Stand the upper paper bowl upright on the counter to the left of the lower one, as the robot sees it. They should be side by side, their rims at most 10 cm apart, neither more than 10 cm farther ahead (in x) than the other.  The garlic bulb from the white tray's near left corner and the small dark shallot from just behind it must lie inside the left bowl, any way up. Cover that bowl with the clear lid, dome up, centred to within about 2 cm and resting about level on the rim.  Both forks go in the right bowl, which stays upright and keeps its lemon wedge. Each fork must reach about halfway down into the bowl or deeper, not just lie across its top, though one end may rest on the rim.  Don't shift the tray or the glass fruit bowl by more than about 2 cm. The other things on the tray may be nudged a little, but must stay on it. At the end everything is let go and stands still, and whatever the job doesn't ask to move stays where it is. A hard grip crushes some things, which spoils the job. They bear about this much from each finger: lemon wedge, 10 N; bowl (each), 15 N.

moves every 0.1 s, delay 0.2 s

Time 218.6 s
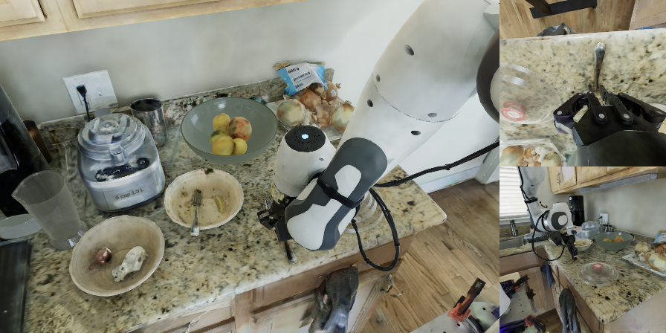C544 R521684382495598517404500472019e570531321

R500500499500500500493
R500499499500500500493
R500499499500500500493
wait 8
R500485497
R500470495
R496449496499501500493
R495432496497501499493
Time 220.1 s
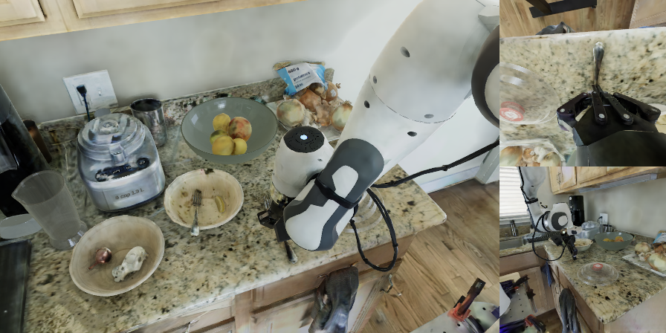C544 R520684383495598517404500472007e570531321

R484428500495503498493
R473430505493504498493
R464451508490506497493
R458472509487507497493
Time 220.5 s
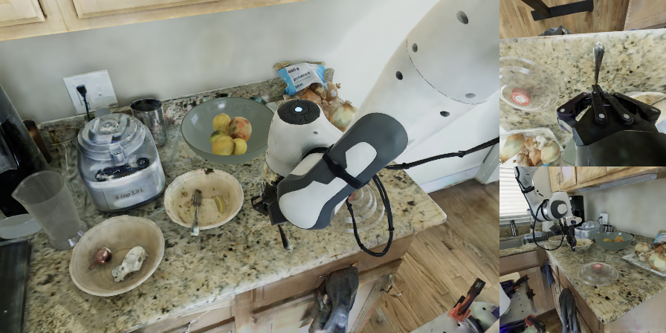C544 R516668382495599514404499472007e578526315

R454489510485507496493
R462500511488505496493
R461506515488505496493
R459508516487505496493
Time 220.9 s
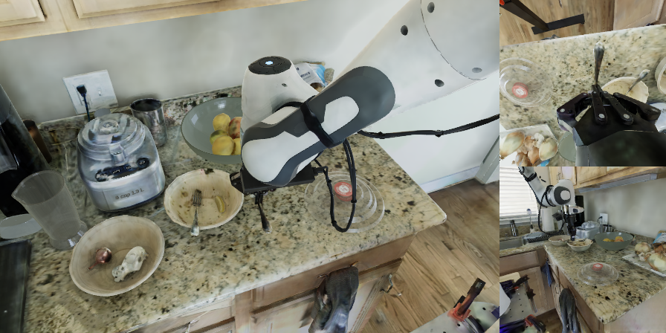C544 R504656383496600503402497479007e579525314

R455506518485506496493
R462505518488505496493
R460504519489504496493
R459505519489504497493
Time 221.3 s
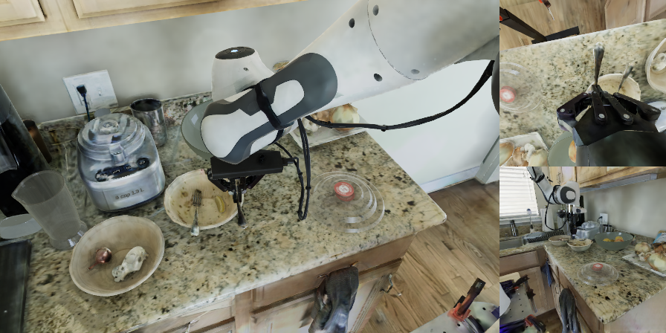C544 R492657384499600492401498484007e568531319

R456504518489504497493
R462516517491504497493
R471526515493504497493
R481530512495504497493
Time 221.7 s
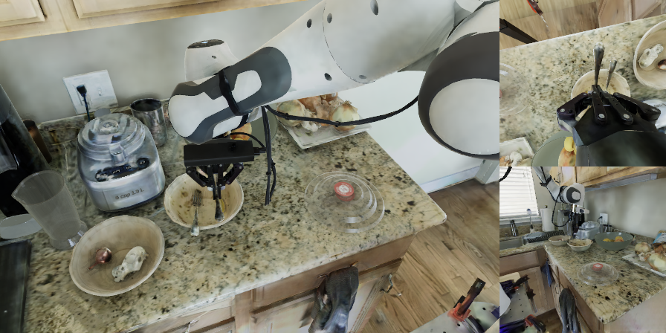C544 R480658387501598483401498486007e559539325

R490530509496504497493
R496524508497504498493
R499518507498504498493
R500514506499504499493
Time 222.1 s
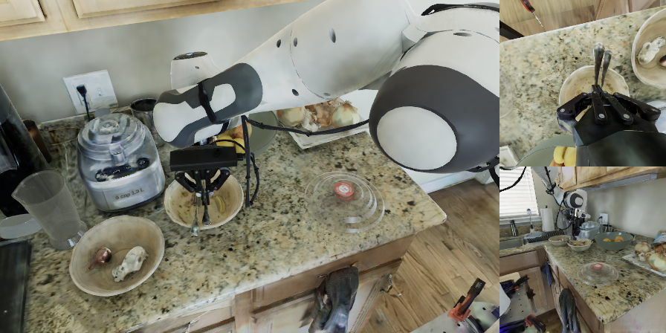C544 R474666388502598479401499487007e553548330

R500510506499503499493
R499509506500503500493
R499510507500503500493
R499511507500503500493
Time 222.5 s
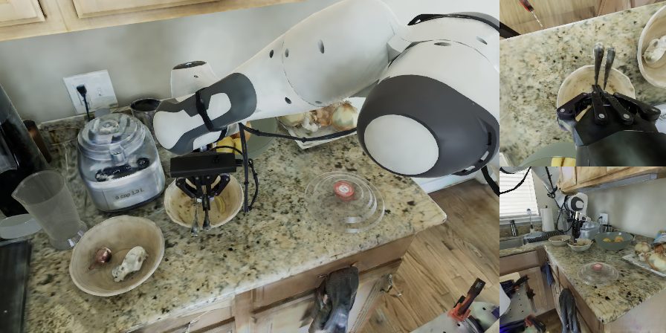C544 R474671388503597478401500487007e551550331

R499511507500503500493
R499510507500503500493
R499507507500503500493
R499504507500503500493
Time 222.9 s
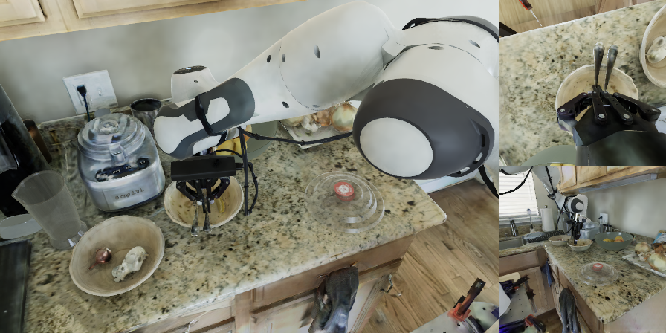C544 R474673388503597478401501487007e550551331

R499502507500503500493
R499501507500503501493
R499501506500503500514
R500501504500502500514
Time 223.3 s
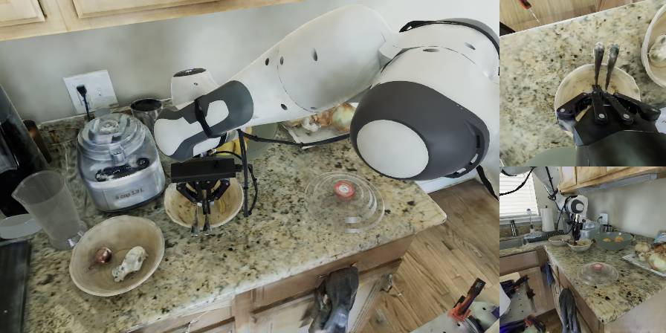C544 R474674389503597478401501488007e550552332

R500501501500501500514
R500501499500500500506
hold
hold
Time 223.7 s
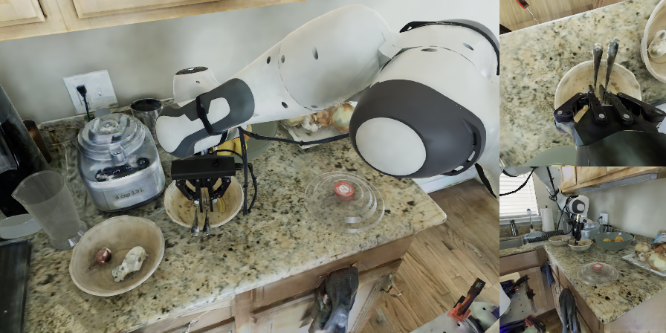C544 R474674390502597478401500490021e550553333

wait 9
R501487500
R501474501
R504457502
R508443502
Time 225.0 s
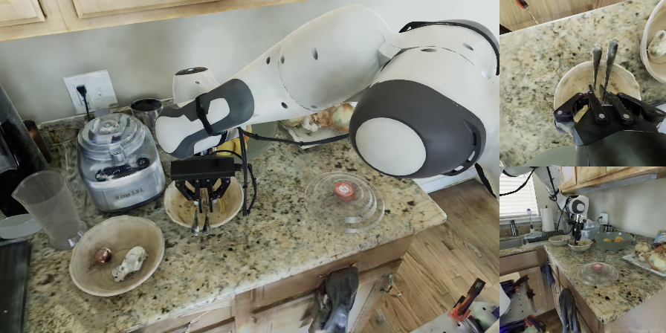C544 R473674390502597478401500490022e550552333

R525450504501497497500
R540463507502495495500
R553478507503493493500
R545489502501493494500
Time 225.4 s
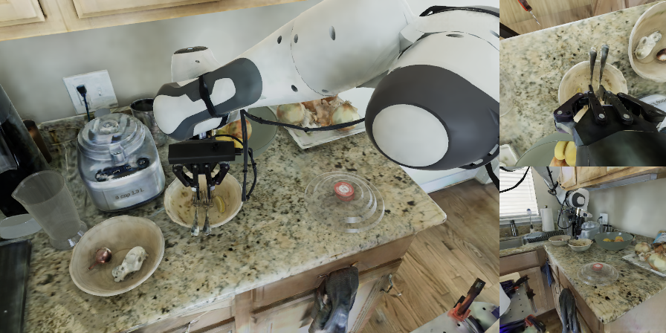C544 R474663392501598480401498489022e554548331

R547495500501492495495
R548496502502491495495
R553497505503490495500
R546496504504491496500
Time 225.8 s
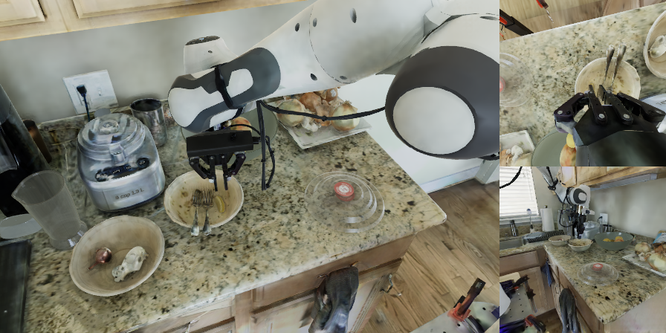C544 R485660396506598483401504485018e558543330

R547495505504491497500
R548495505504490497500
R552496507504489497500
R545496505504491497500
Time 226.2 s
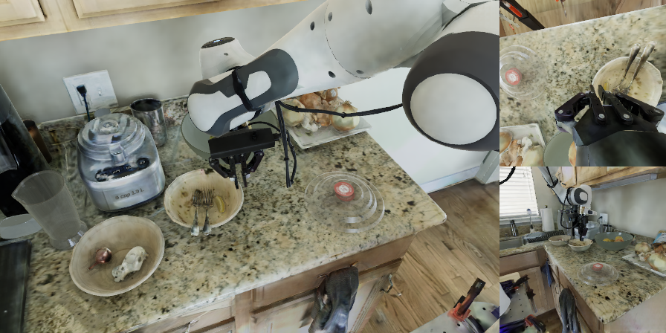C544 R497661399512598487403509478016e561540329

R546496505504491497500
R547496505504490497500
R551496506504490497500
R544495505503491497500
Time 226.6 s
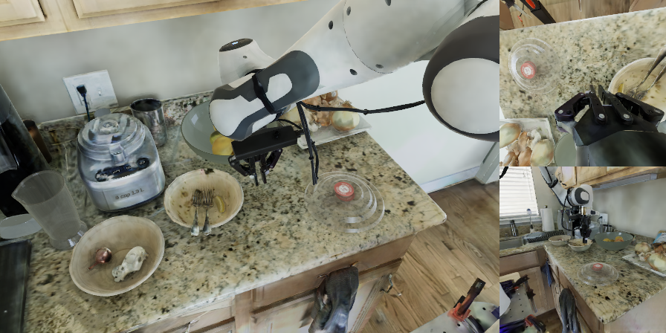C544 R509662403516598492405513471016e565537328

R546495505504491497493
R547496506504490497493
R550497507504489497495
R543496505503491498500
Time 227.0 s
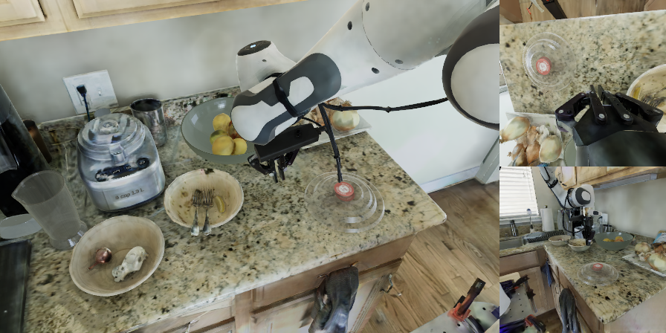C544 R521663406520598497408517465012e569534327

R544496505503491497500
R545495506504491497500
R549496508504490497500
R542496505503491498500
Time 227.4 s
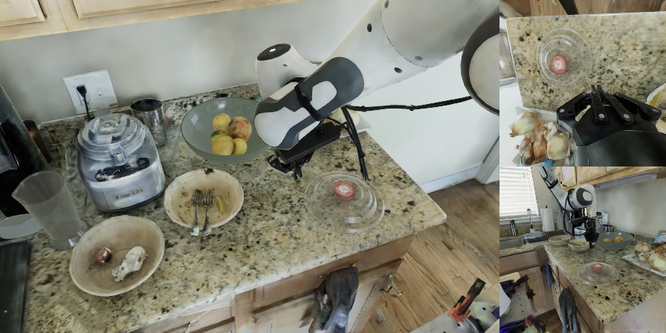C544 R533664410523597502411522460009e573532327

R544496506503491497500
R545496506504490497500
R548496508504489497500
R541496505503491498500
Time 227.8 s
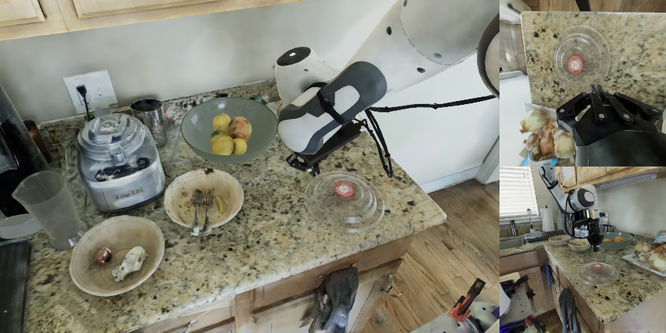C544 R545664414525596507415526455009e577530326

R542496505503491497494
R544496506504490497494
R548497508504490497500
R541496506503491497500
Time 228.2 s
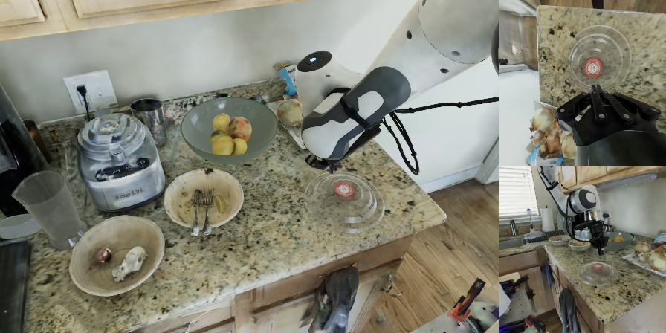C544 R557665417528595513419531450006e580529326

R540496506503491497500
R537496506503491497500
R535496505503492498490
R532496504502493498497
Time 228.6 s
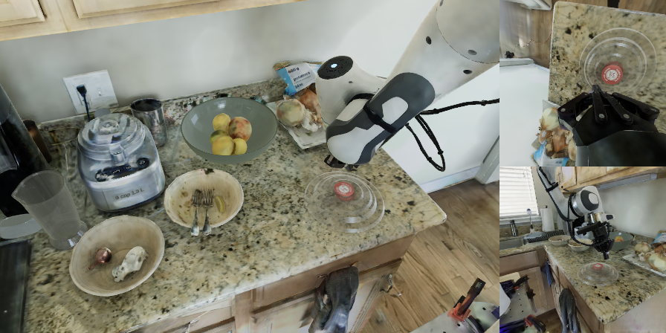C544 R569666421530593519424535445003e583528326

R527495503502493499498
R519494502501495499500
R516494501501495499500
R514494501501495499500
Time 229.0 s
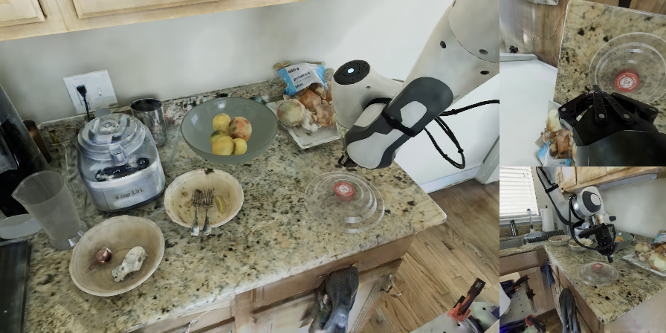C544 R578667423530592523428538443000e585528327

R514495501501495499500
R515495501501496499500
R515495502501496499500
R515495502501496499500
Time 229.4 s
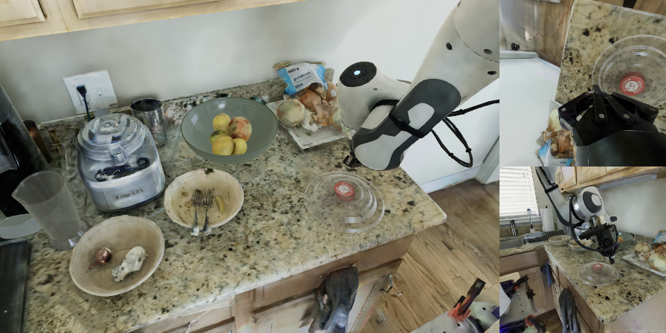C544 R580667424530592525429539441000e586528327

R514495502501496499500
R511495501500497499500
R508495500
R506495500
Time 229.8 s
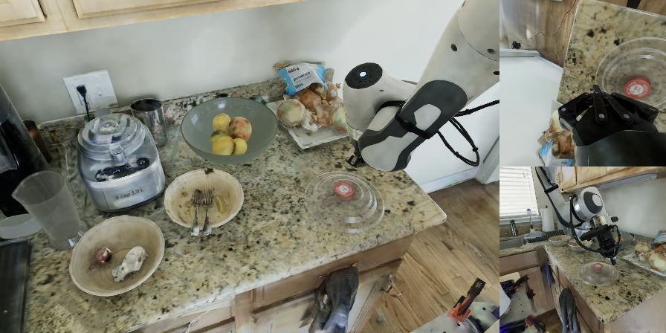C544 R583667425531591526430540441000e587527327

R506495500
R506495500
R505495500
R503495499
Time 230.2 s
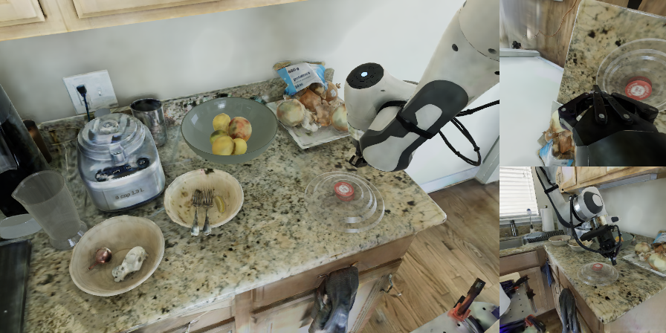C544 R584667425531591526431541440000e587527327

R502497498
R500498498
hold
hold
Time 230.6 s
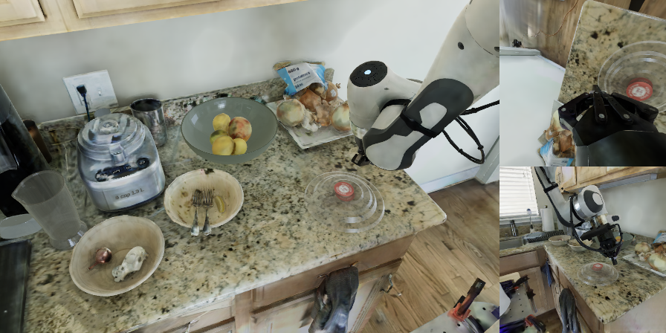C544 R585665425531591527432541439000e588527327

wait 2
R503514501
R505528502
R506538503
R506545504501502500500
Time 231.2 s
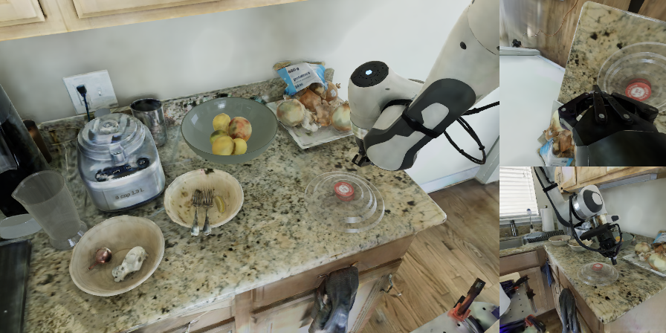C544 R585666424530591527432540439000e588527327

R502543504
R498538503
R491526501
R486516499
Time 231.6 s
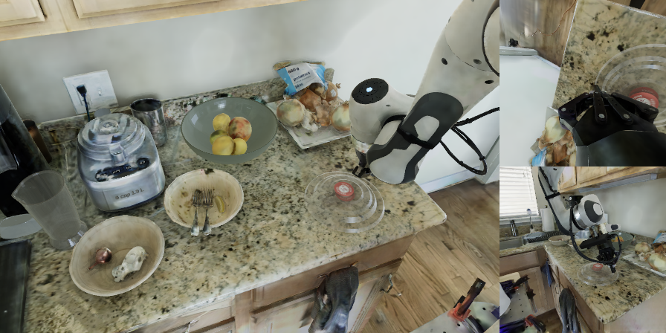C544 R587676423530592526432540438000e584531332

R475508492
R466505484
R472504485
R472503479
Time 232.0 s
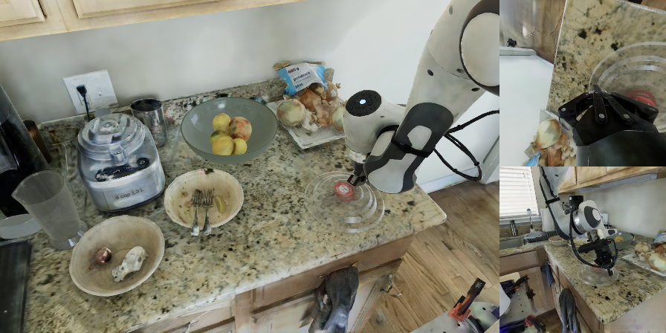C544 R583680420529592527432540438000e580533334

R473500476500503498500
R479499479500503498500
R474497475501503498500
R471497472501503499500
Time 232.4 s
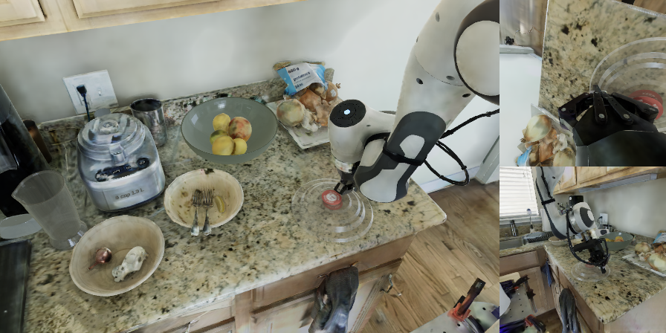C544 R573682414529592527433540438000e577532331

R475497476501503499500
R473497473500503499500
R470497472500503498500
R475498476500504498500
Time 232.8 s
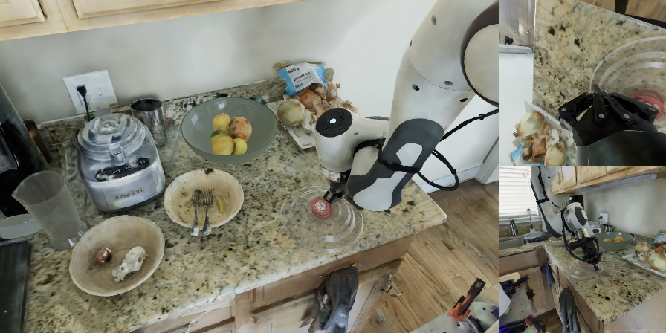C544 R565682407529592527433540438000e575531327

R471498473501504498500
R469498471501504499500
R475499475501504499500
R472499473500504499500
